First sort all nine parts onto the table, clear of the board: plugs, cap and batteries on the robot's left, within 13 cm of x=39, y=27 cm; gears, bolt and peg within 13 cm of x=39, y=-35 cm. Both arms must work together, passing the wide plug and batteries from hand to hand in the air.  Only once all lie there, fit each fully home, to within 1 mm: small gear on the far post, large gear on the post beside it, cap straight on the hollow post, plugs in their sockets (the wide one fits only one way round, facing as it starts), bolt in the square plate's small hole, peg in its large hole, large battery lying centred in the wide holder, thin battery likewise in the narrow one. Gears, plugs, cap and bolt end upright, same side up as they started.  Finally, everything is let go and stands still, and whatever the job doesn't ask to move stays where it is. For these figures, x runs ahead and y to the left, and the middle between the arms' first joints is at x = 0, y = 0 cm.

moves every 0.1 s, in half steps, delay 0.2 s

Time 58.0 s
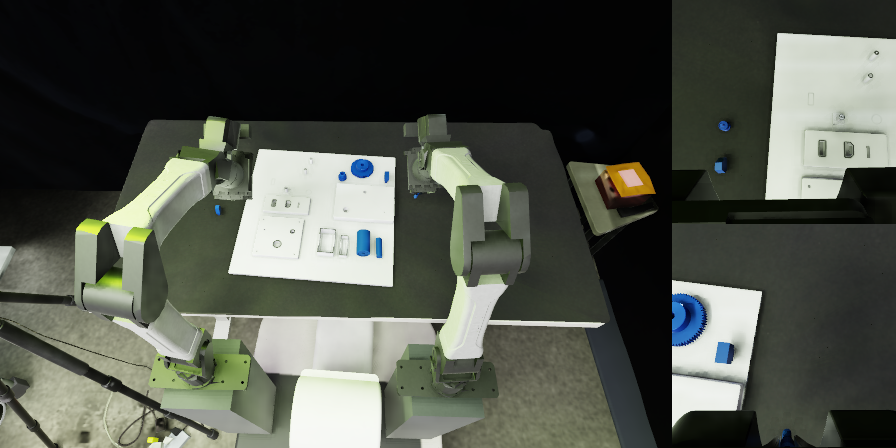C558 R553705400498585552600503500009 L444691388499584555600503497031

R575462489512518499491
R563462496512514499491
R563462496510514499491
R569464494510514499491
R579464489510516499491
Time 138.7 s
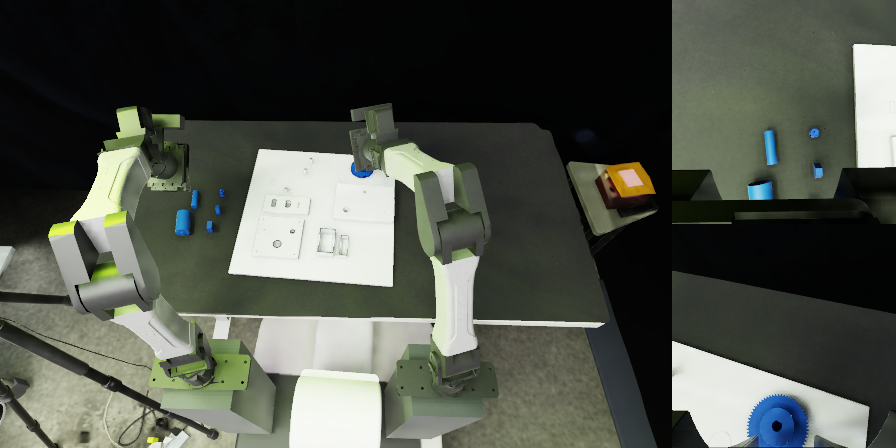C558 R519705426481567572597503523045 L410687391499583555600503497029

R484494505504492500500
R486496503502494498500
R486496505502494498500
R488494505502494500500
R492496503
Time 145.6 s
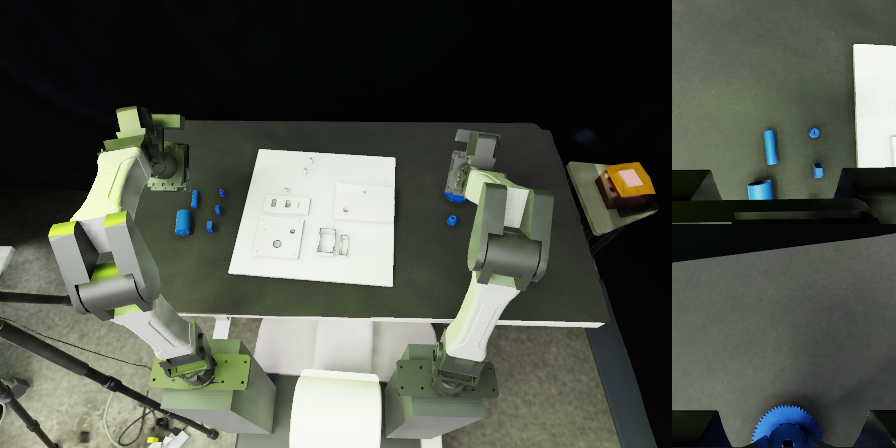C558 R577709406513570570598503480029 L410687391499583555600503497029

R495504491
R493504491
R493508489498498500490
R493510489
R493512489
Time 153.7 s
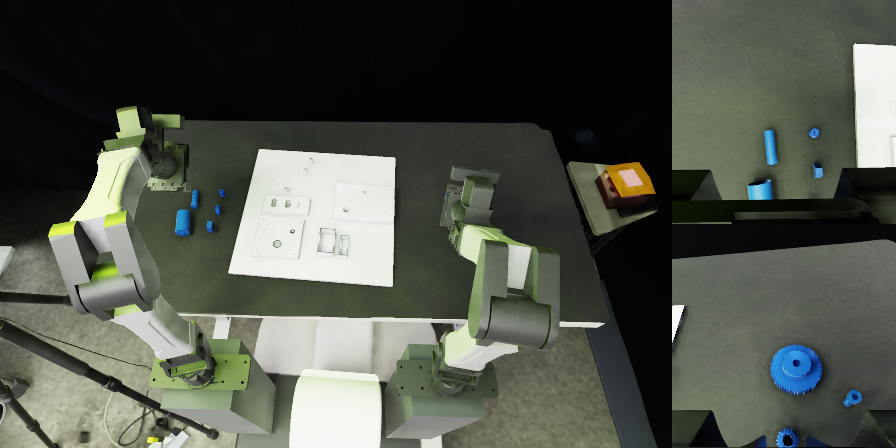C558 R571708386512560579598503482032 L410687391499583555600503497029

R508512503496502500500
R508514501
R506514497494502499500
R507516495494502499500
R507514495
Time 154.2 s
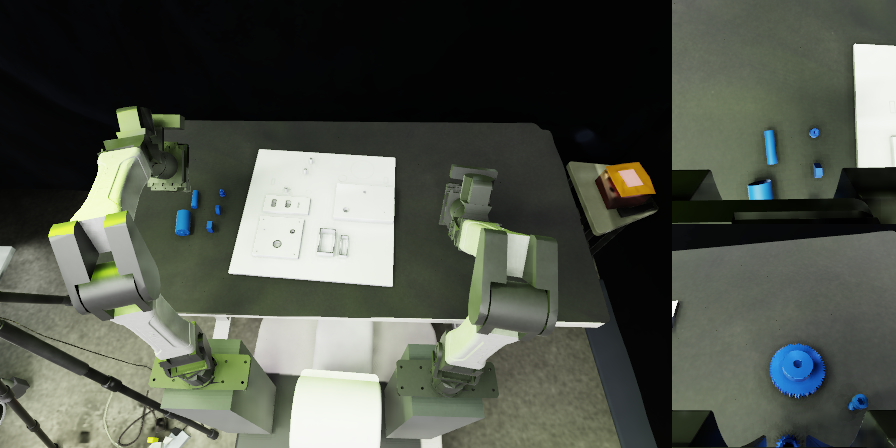C558 R571710387512562578598503482032 L410687391499583555600503497029

R507516493494502501500
R507514493494502501500
R507512493
R507508493
R507506493
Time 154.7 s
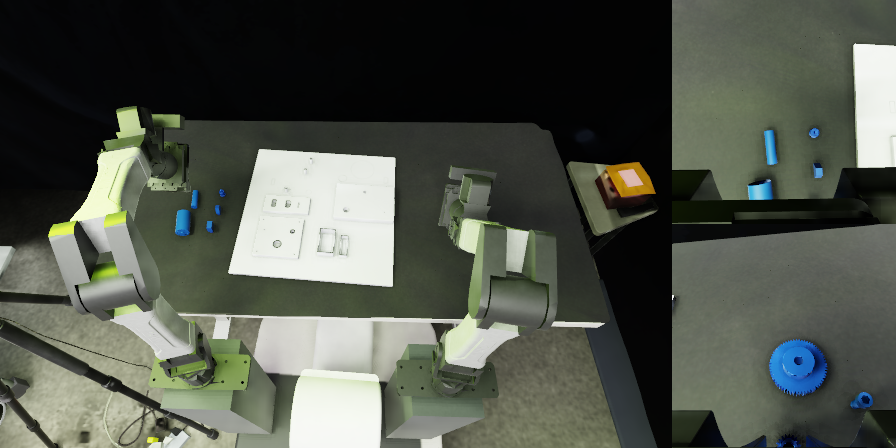C558 R571712387512563577598503482032 L410687391499583555600503497029

R507506493
R507506493
R507506493
R505506494
R502504496
R502504496
hold
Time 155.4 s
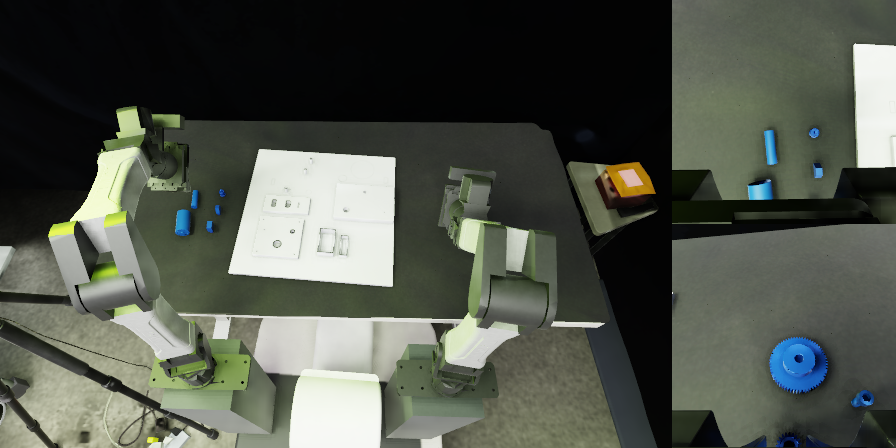C558 R571712387512564576598503482032 L410687391499583555600503497029

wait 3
R504500498
R504500500
R504500500500500500468
R502498502502500500468
R500498502502498500483
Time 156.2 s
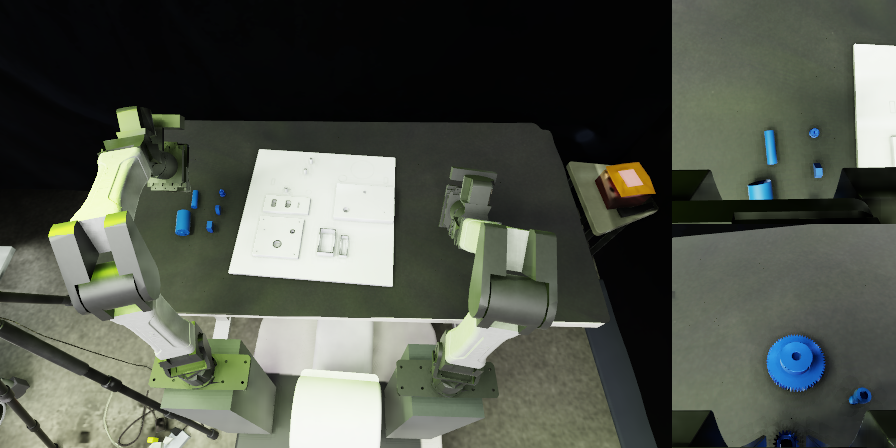C558 R572713386512565575598503482018 L410687391499583555600503497029

R500498500502500498488
R500498502502498498488
R500498500500500498488
R492474501500496498490
R484450505500492498490
R456428522502486498490
R432410546510480497490
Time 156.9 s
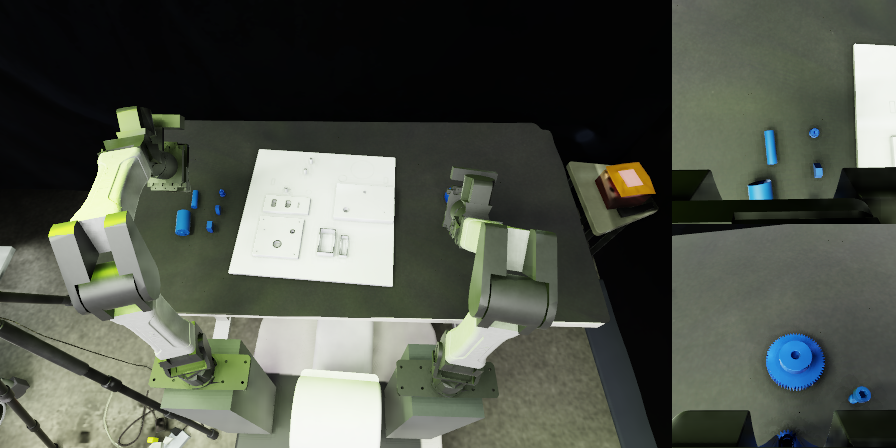C558 R572712385511568573598503482012 L410687391499583555600503497029

R414422560514478497490
R417446555512482497490
R422468545506486499490
R422488541500488500490
R424498539498490500490
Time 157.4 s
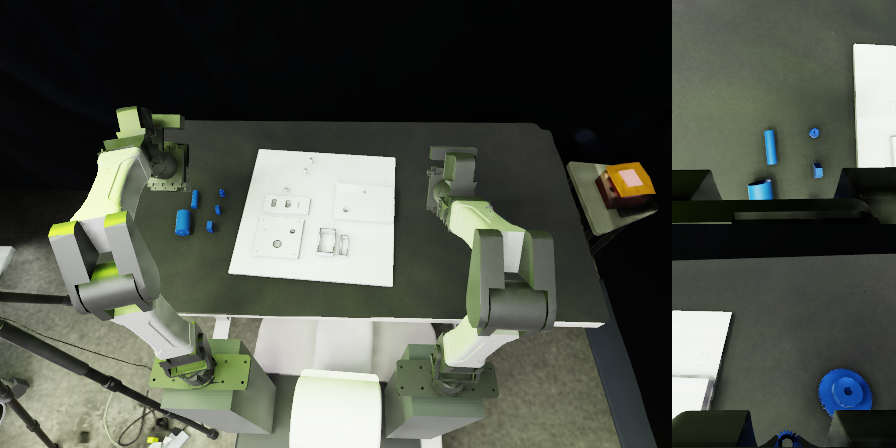C558 R556701395500563577600504498012 L410687391499583555600503497029

R424500539498490498490
R424496539498490498490
R422496541500490498490
R424494541500490498490
R424496541500488498490
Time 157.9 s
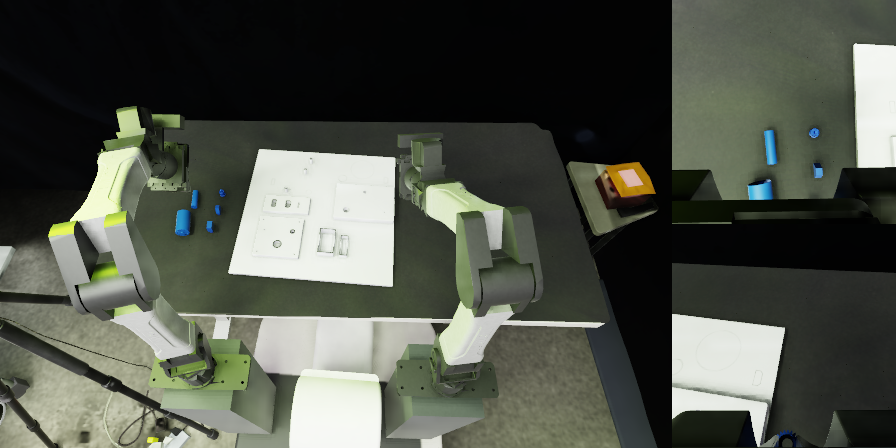C558 R539701403491564576600504509012 L410687391499583555600503497029

R422496541500488498490
R422498541500488498490
R420498539500488498490
R420498539498488498490
R420498539498488498490
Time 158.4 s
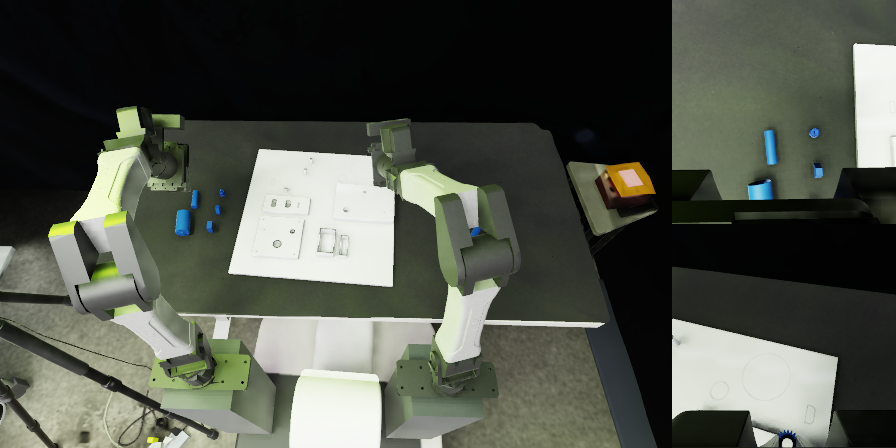C558 R523701412482564575598504519012 L410687391499583555600503497029

R418498541500488498490
R418498541500486498490
R418500537500486498490
R416500537500486498490
R414500536500484498490
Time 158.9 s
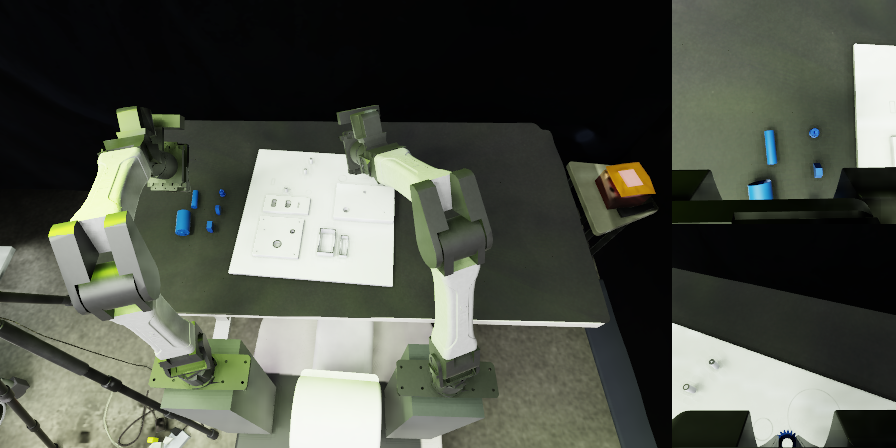C558 R508700422476564573596504528012 L410687391499583555600503497029

R412502536500482496490
R419504533500482496490
R427504528500484496490
R436506522500484498490
R446506517500486498490
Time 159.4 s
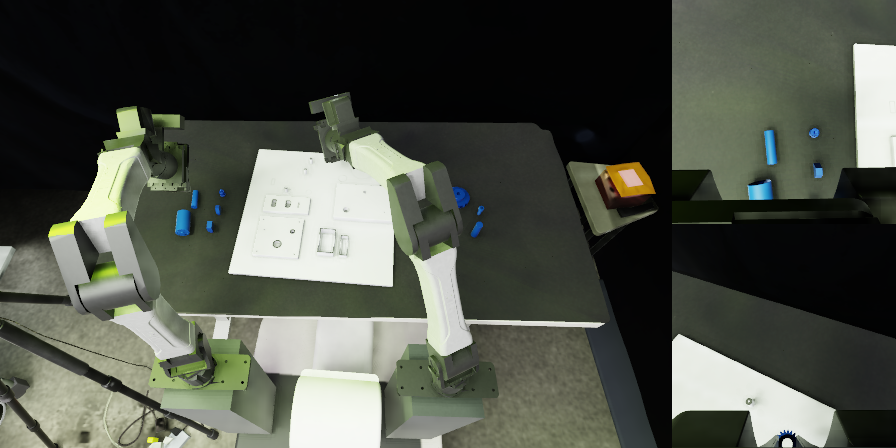C558 R493700430470564570593503536012 L410687391499583555600503497029

R453510512500488498490
R459512506498488496490
R462514503498490496490
R466514501498490496490
R468514501498490496490
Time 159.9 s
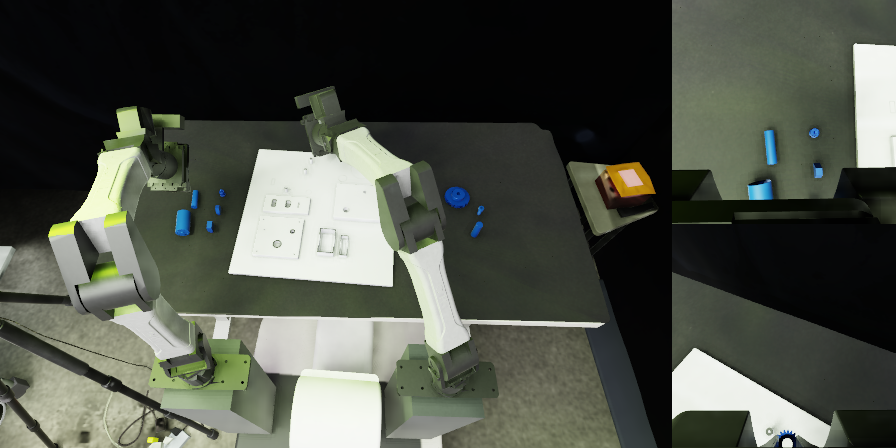C558 R486700434467564569591503541012 L410687391499583555600503497029

R472512499500492498490
R478516496500492498490
R480522494500494498490
R482522494498494498490
R485524491496494496490
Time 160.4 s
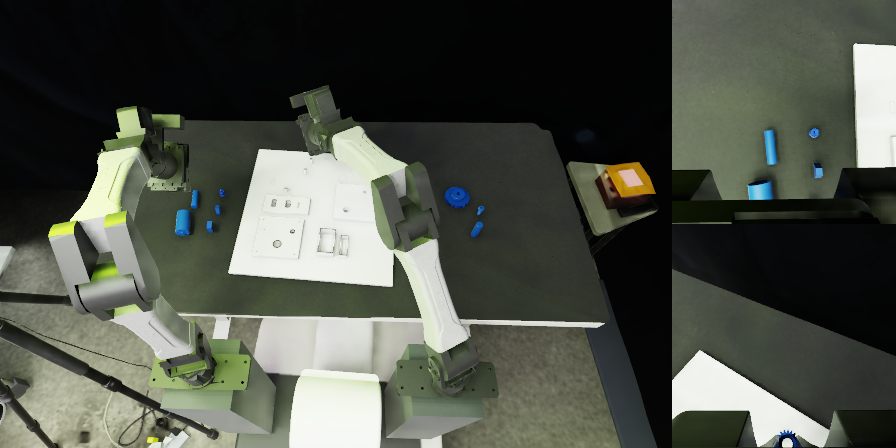C558 R484701436465563569590503542012 L410687391499583555600503497029

R485526489496494496490
R485520491498494496490
R485516491498494496490
R485516491498494496490
R487516491
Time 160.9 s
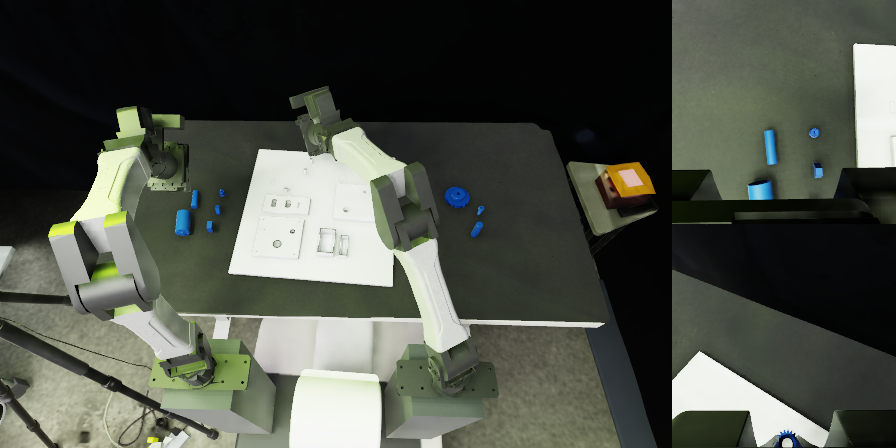C558 R483702436465564569590503543012 L410687391499583555600503497029

R491510493
R498504498
hold
hold
hold
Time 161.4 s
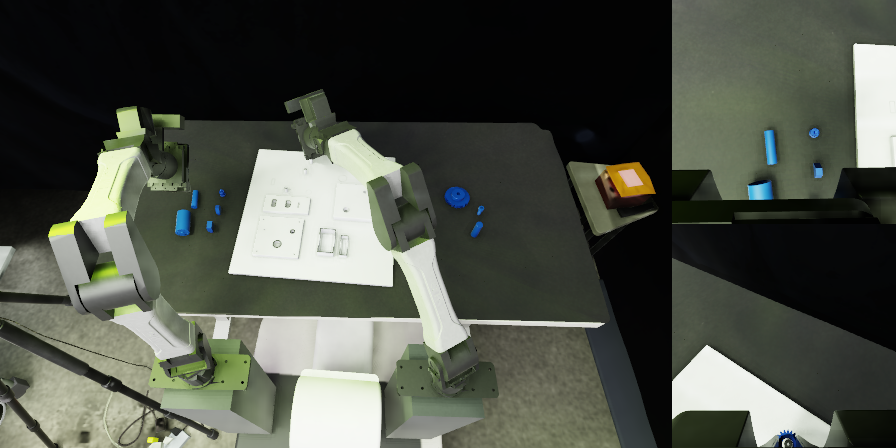C558 R481703434464565567589502545012 L410687391499583555600503497029

hold
R506502505
R511504507
R509506507
R508504505
R504504502
R506504503
R506508503
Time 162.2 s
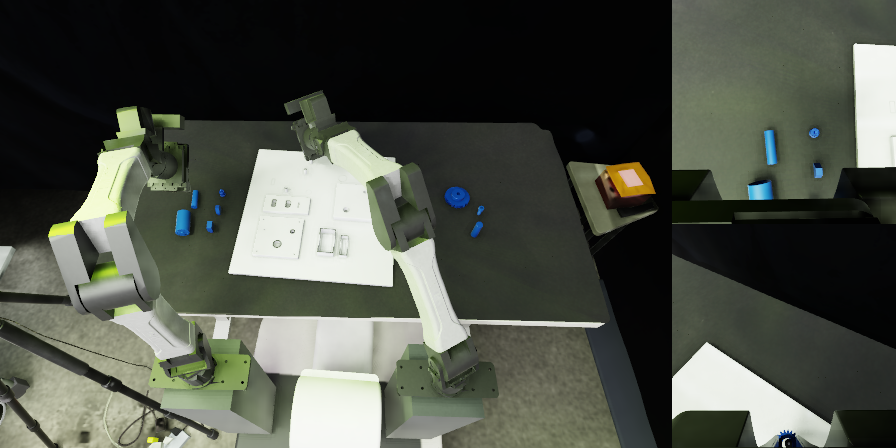C558 R481704434464565567589502546012 L410687391499583555600503497029

R506510503498502500490
R506512501
R506514501
R506510501
R506508501
R506508501
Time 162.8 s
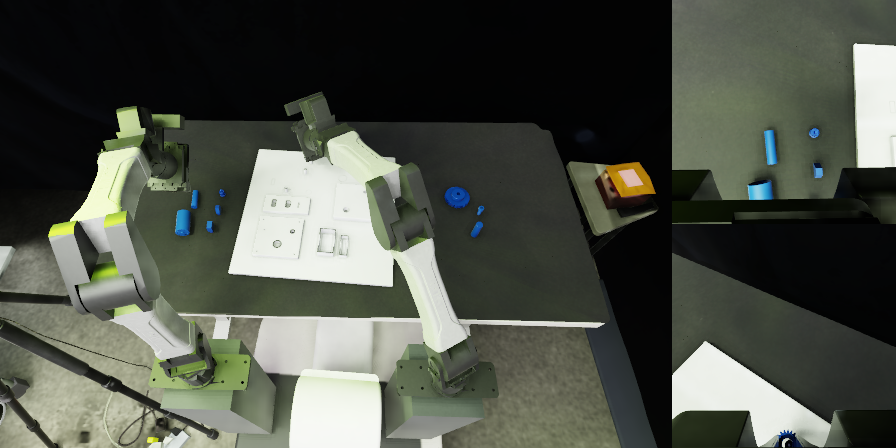C558 R481706434464565567589502546012 L410687391499583555600503497029

R506510503
R506510503
R506510503
R506506503
R506504503
R504504500
R506506501
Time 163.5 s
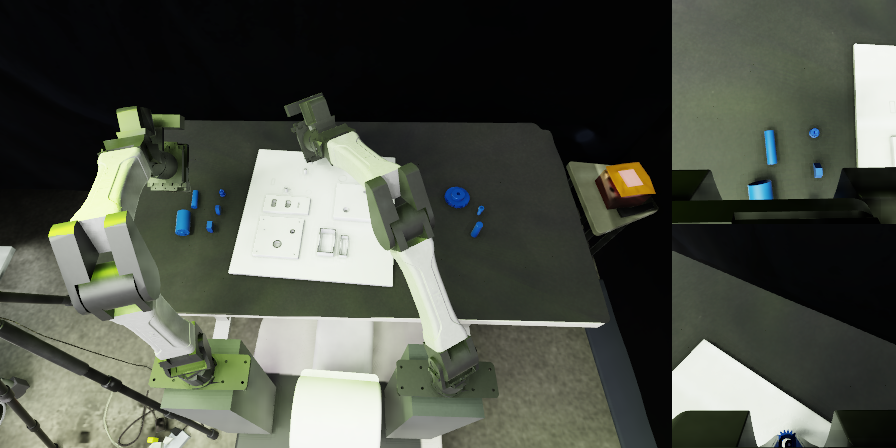C558 R481706435464565566589502546012 L410687391499583555600503497029

R506506499
R506506499
R506506499
R506506499
R506506499
R506506497
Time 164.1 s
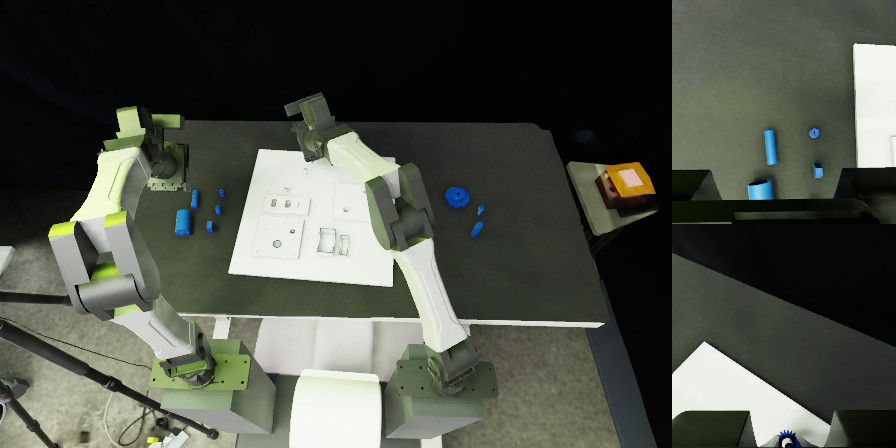C558 R481706435464565567589502546012 L410687391499583555600503497029

R504506496
R504506496
R504506496
R504502496
R503500494500500500490
R503500494
R503500494
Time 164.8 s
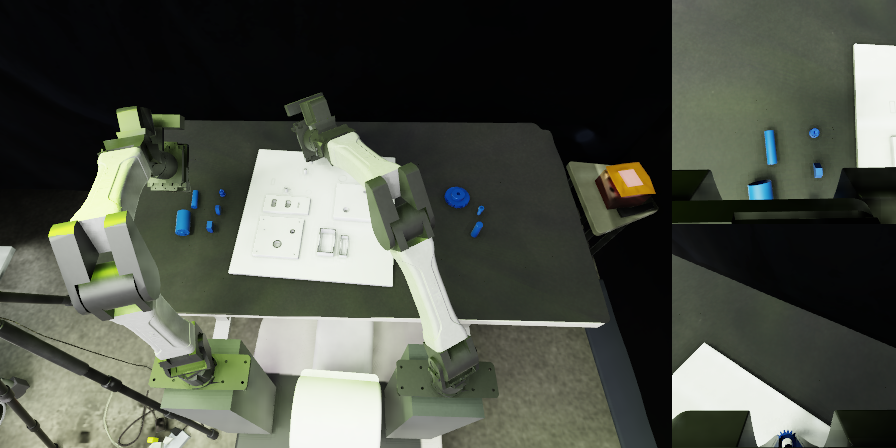C558 R481706435463564567589502546012 L410687391499583555600503497029

R503502494
R503506494
R503508494
R502510496
R502512496
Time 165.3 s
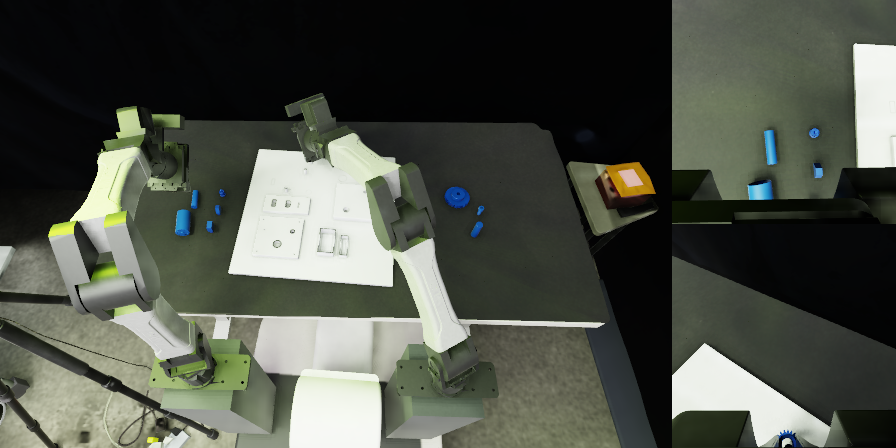C558 R481706435463564568589502546012 L410687391499583555600503497029

R500516496496500498490
R500518496
R500520498494500497490
R500522498494500497490
R500524500494500497490
R498526500494500497490
R498530502494500497490
R498530502494500497490
R498530502494500497490
R498530502494500497490
R498530502494500497490
R500530502494500497490
R498530502494500497490
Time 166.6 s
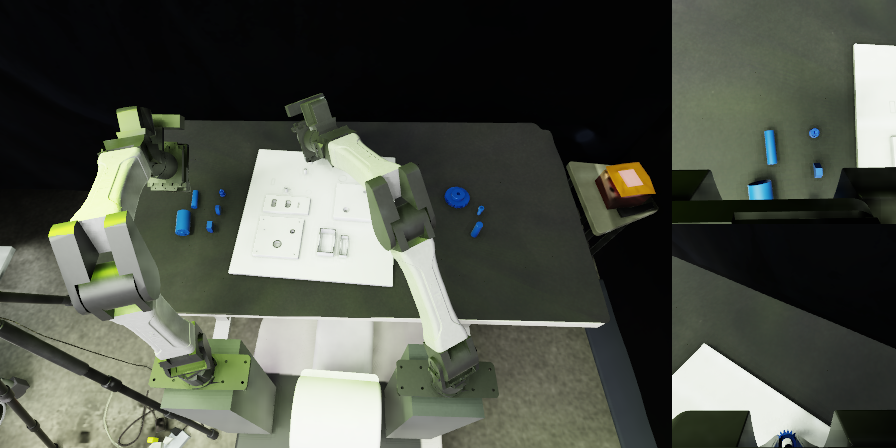C558 R481706435463564568589502546012 L410687391499583555600503497029

R498530502494500497490
R500530502494500497490
R500514498498500498490
R503500494500500500490
R503502492
R503502492
R503504494
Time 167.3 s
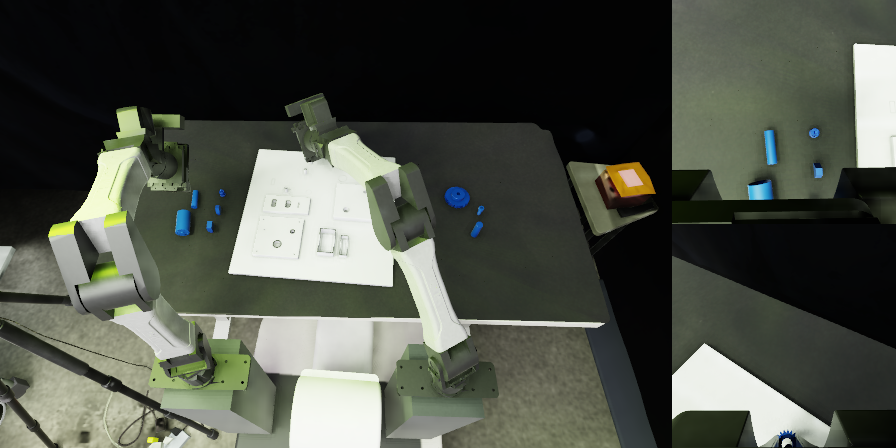C558 R481706435463563568589502546012 L410687391499583555600503497029

R503508494
R503510494
R503512494
R503516494
R503518494494500497490
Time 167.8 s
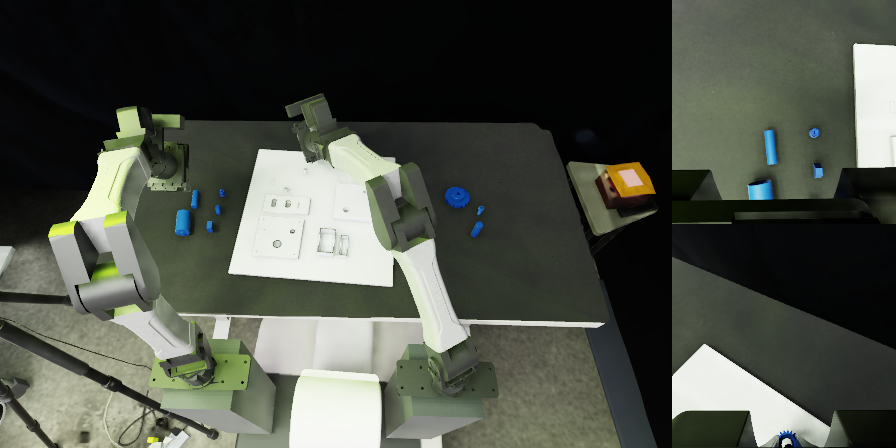C558 R481706435463563568589502546012 L410687391499583555600503497029

R503520494494500497490
R502522496494500497490
R500524496494500497490
R500526498494500497490
R500528498492500495490
R500532500492500495490
R500530500494500497490
R498530502494500497490
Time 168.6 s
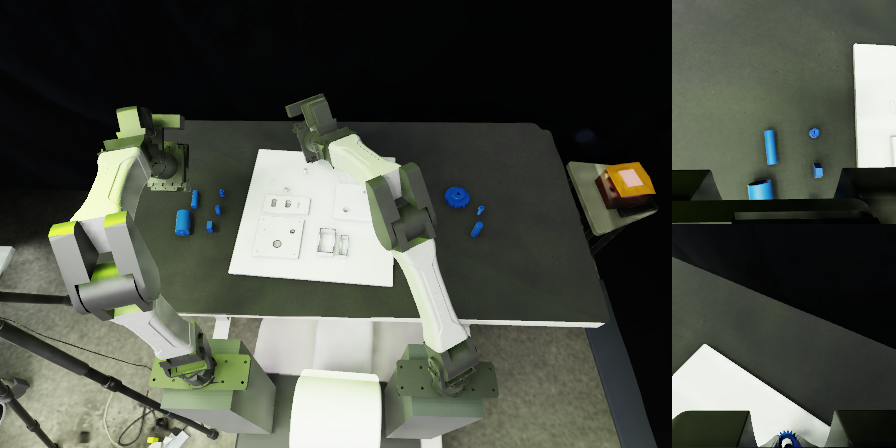C558 R481706435463563568589502546012 L410687391499583555600503497029

R500532500494500497490
R500530500494500497490
R500530500494500497490
R498530500494500497490
R500530500494500497490
R500530500494500497490
R503514494498500498490
